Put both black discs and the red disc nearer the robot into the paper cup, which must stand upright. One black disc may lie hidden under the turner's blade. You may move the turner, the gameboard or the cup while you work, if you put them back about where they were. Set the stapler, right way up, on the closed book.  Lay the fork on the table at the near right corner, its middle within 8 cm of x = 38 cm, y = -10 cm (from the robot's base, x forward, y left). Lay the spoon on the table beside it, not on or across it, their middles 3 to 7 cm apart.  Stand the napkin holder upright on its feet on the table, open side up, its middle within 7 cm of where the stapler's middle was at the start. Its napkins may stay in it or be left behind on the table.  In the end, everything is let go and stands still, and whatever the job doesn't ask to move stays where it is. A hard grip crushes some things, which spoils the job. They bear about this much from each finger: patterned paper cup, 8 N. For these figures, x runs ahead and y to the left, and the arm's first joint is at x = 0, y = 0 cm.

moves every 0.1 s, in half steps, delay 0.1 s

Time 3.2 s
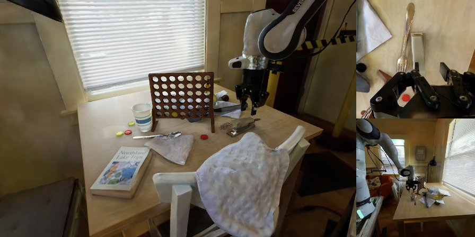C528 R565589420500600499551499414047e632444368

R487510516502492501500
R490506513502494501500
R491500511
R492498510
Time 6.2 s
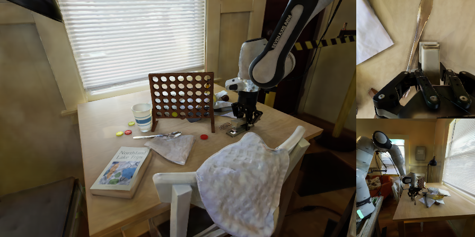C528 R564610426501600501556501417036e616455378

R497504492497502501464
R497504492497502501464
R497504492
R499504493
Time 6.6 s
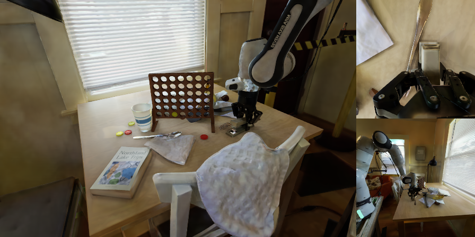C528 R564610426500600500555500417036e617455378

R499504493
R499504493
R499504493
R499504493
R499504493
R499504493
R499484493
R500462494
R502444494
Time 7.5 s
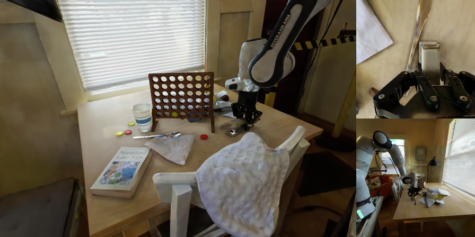C528 R564610425500600500555500417036e617454378

R503426497
R504426502
R505434504
R509446506
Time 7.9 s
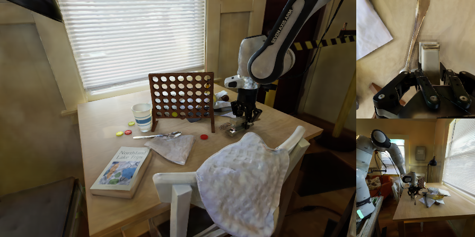C528 R563607424500600499556499417036e618453377

R511458505
R514462503
R514464503
R513466505
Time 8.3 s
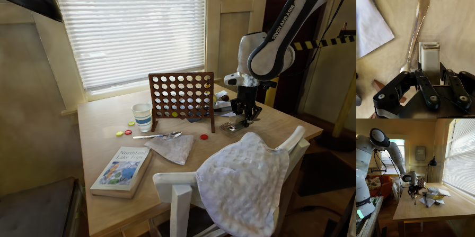C528 R562605424500600499556499417036e620452376

R509470504
R506480500
R505492498
hold
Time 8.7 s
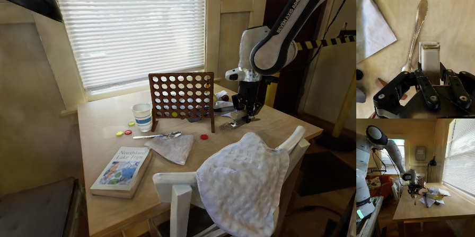C528 R564600425500600500555500417036e623450374

R500506500
R497508503
R496506505
R496506505
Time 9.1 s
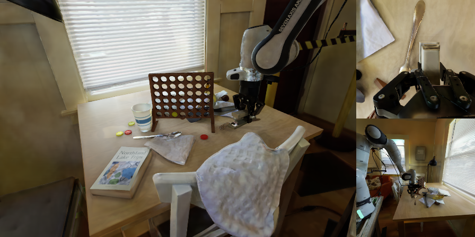C528 R565600424500600499555499416036e623449374

R496506505
R496506505
R496506505
R496506505
R493504506
R493502506
R493500506
R496500505
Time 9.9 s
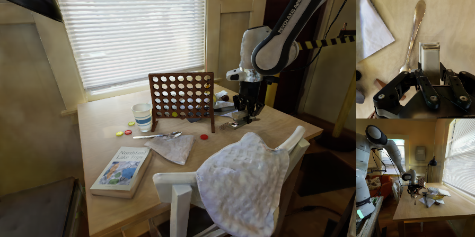C528 R564601424500600500555500416036e623449374

hold
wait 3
R487494479500496500490
R473488461500492500490
R456482439500488500490
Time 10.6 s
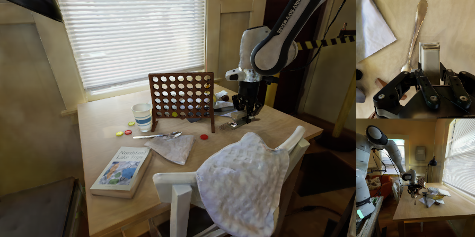C528 R563601424500600500556500417036e622450374

R444476421500486500490
R438472414500486500490
R440468413500486500490
R441466416498486499490
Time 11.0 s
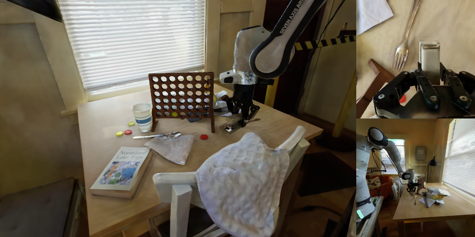C528 R555599415499600501562501421036e621449371

R444466421498486499490
R442468425496486498490
R441468426499484497490
R438472429499484497490
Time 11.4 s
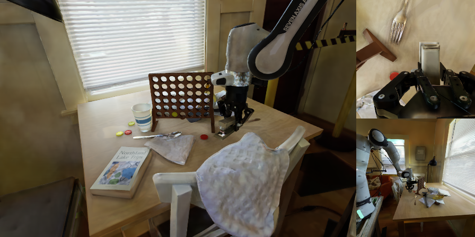C528 R544596404498600501568502426036e619449367

R434474430499484497490
R429478435497484497490
R426484438497482497490
R422490442498482495490
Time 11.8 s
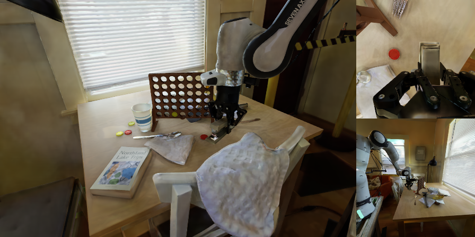C528 R534592394497600501574503433036e618450364

R419496445500482496490
R416498446500482496490
R413500449500482496490
R412500451498482495490
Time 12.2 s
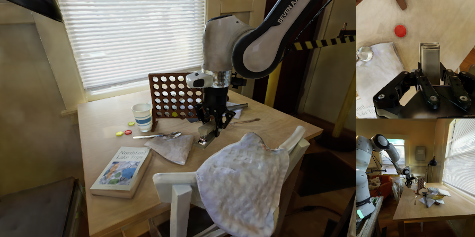C528 R522591387497600502580503440036e613452363

R409502454498482495490
R407502458498480495490
R404504461497480497490
R403506463497478497490
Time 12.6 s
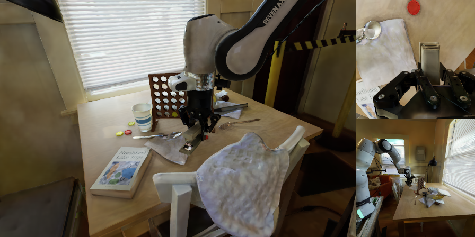C528 R509590381497600502585503447036e606457362

R401508466497476497490
R401508468500476496490
R399510467500476496490
R399510467498476495490
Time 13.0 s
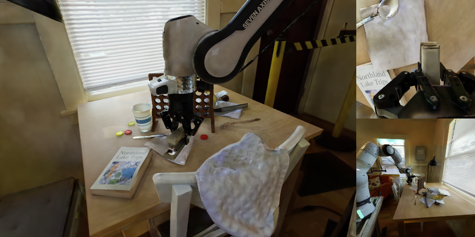C528 R495590377496600502589504455036e599464362

R398510465497474497490
R397510467497474497490
R397510467497474497490
R395512466497476497490
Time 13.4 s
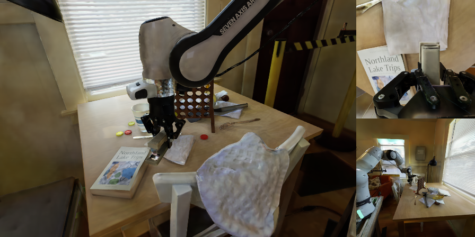C528 R482590373496600502593504464036e591473362

R393512465497476497490
R393514465497476497490
R397514467497476497490
R418514473496480498490
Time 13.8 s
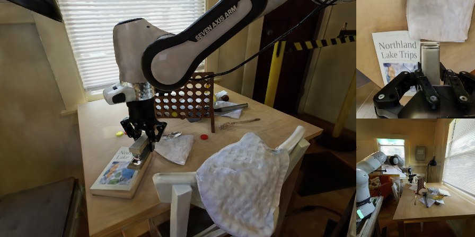C528 R468590369497600502596504474036e584486361

R435530480496484498490
R450540484496488498490
R462540487496490498490
R475540488496492498490
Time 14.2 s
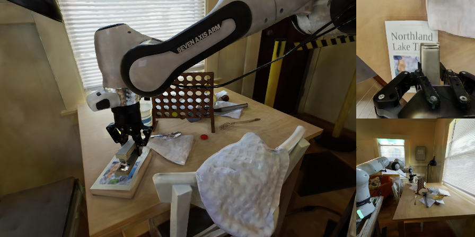C528 R459592367497600502598503479036e579501359

R483536489496492498490
R491530490496494498490
R496526490496494498490
R498522488496494498490
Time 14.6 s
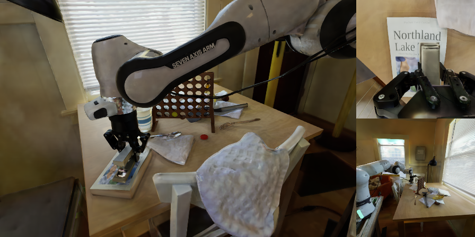C528 R457598367497600502598503480036e577511358

R500516489496494498490
R501516487496494498490
R501516487496494498490
R501514487496494498490
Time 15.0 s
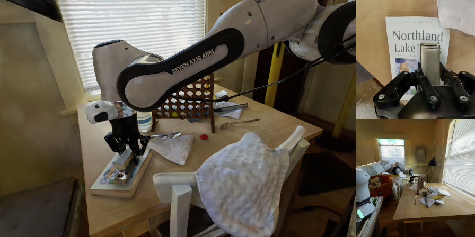C528 R457600367497600502598503480036e577513358

R501512487496494498490
R501512487496494498490
R503512488496494498526
R503512488496494498526
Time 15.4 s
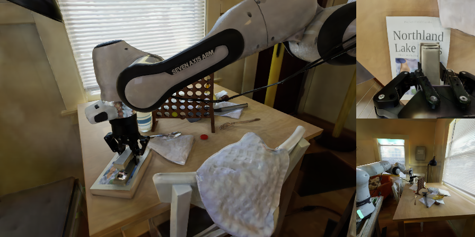C528 R456600367497600502598504480036e577514358

R503512488496496498526
R504512491496498498519
R504510495497498497511
R505506498
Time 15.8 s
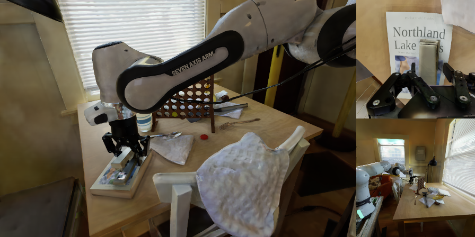C528 R456601365497600501598503482060e577515358

R504506500e500504500
R503504499
R503504499
R503504499
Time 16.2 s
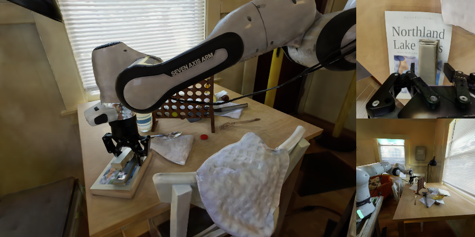C528 R457601365498600501599502483062e577516358

R502504501
R502504501
R502504501
R502504501
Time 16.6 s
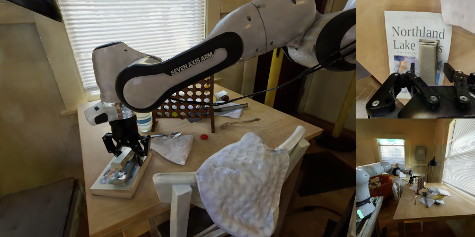C528 R457601365498600500598502483062e577516358

R503504499
R502504501
R502504501
R502504501
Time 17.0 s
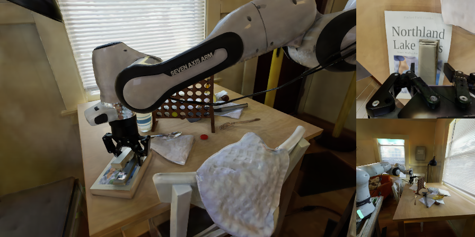C528 R457601365498600500599502483062e577516358

R502504501
R502504501
R502504501
R502504501
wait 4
R500480500
R500458500
R500430500e504446502
R498402499e506432502
R499378502501502503500e509416504
R500364504e511408505
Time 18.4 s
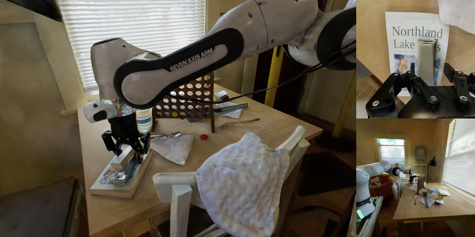C528 R457597365498600500598502483062e577515357

R514366514499510502500
R526376526498516499500
R543394543498528499500
R555408557496536500500
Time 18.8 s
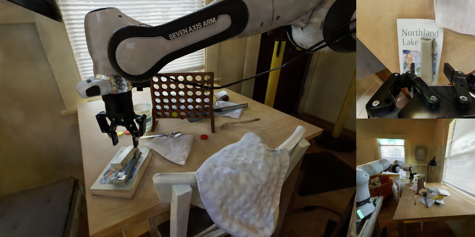C528 R456582367496600500598504480062e578506358

R564420565496544500500
R568426567495546502500
R572430566497548503500
R574432562496548505500
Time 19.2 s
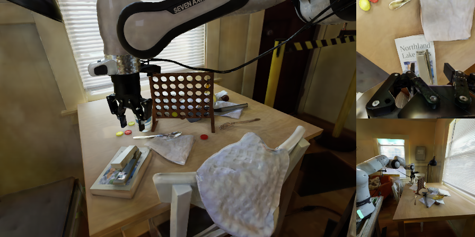C528 R461575378496600499592503461062e582493363

R575432561498548506500
R575432559498548506500
R576432557498548506495
R574432556495546507495
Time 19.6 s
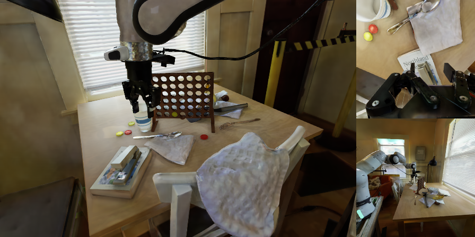C528 R468569389494600498581504441061e588481367

R572432555495546507495
R571432555497546507500
R571434555497548507500
R570434552497548507500
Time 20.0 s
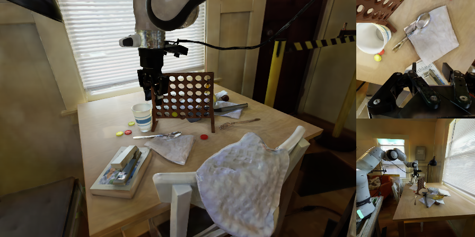C528 R476563400492600498565503424056e594473369

R568434551497548507500
R568436551497546507500
R565436552497546507500
R565436552496546509500
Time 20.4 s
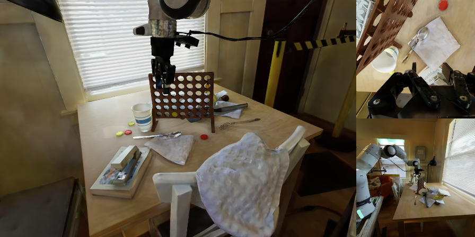C528 R483557411490600498546503411056e599466371

R563436552498546510500
R564438550499546508500
R564438550497546507495
R561440546497546507495
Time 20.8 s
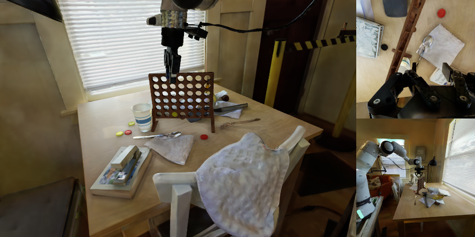C528 R490552422488599499525502403055e604462372

R547450528497534507500
R543454522499530508500
R539458516500526506500
R537460515500526506500
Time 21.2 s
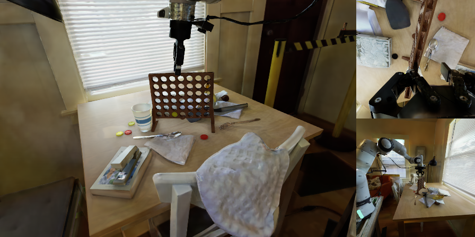C528 R496547430487599500508501400051e608459373

R534460512500522506500
R531462508500520506500
R526464504500516506500
R525466502500514506500
